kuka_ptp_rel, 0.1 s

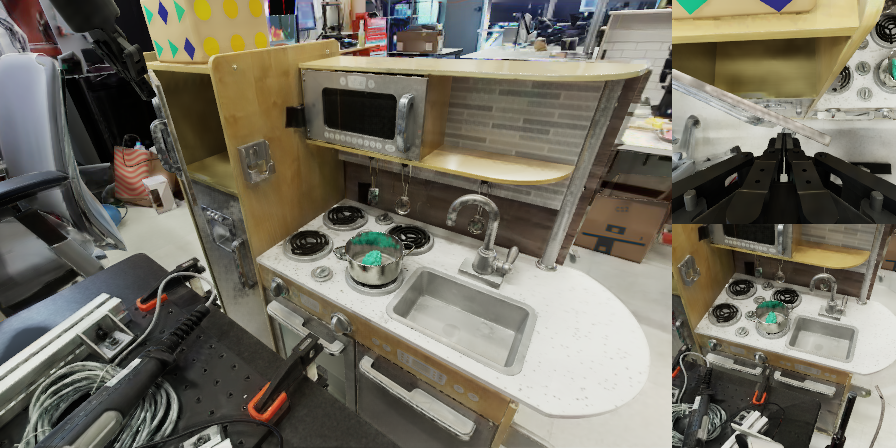R joints -154 -88 113 -135 -95 23, 444 343 484, 34 8 -94, 5 -100 -6, 1. Camera 196 -323 578, 62 57 -54, 65 -76 -5

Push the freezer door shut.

PTP_REL {A1 -0.43, A2 0.26, A3 0.00, A4 -0.85, A5 -0.10, A6 -0.70}
GRIP(0.0)
